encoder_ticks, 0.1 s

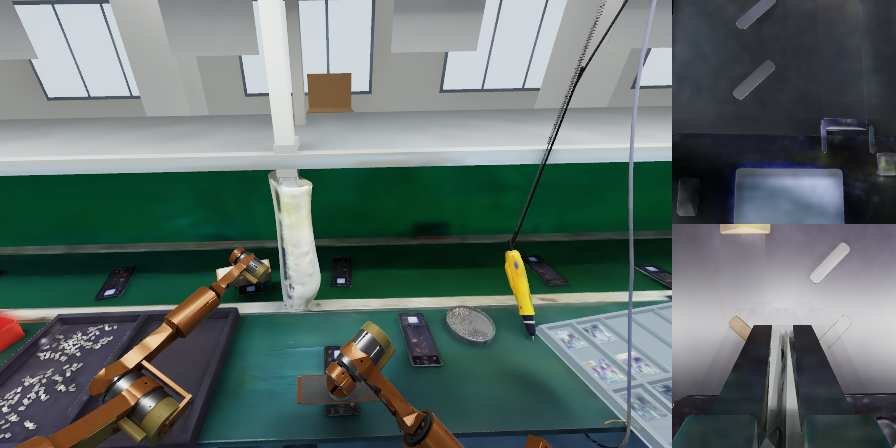R joints 154 -107 -116 -84 -6 108 44, 562 3 26, 44 1 -90, 3 -100 1, 0. L joints 10 94 -78 -36 10 69 -49, 951 317 18, 56 18 -81, 32 -95 1, 84. Base. Camera 201 2 660, 88 1 -48, 0 -100 -2
3796,832,733,1093,1982,3278,2551,0,2166,3120,1157,1636,2165,2837,1487,84,0,0,2048

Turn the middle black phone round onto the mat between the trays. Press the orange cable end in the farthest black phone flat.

3794,831,732,1096,1982,3274,2551,0,2165,3120,1159,1642,2164,2836,1491,70,0,0,2047
